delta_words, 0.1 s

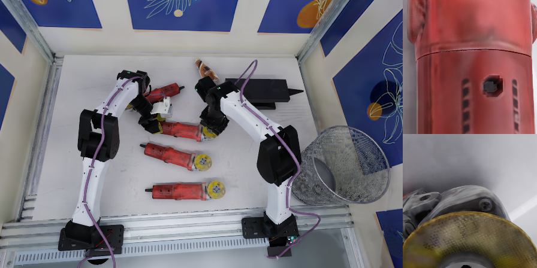R 112 839 384, 0 100 -1, 81 0 -59, 26. L -80 893 414, 56 77 -31, -15 -28 -95, 50. Camera 925, 8 91 40, 100 -9 0

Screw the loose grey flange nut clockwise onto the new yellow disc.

R right 1 down 3 away 1 cw 18 close 26 L right 1 down 1 near 1 tipaway 0 close 41
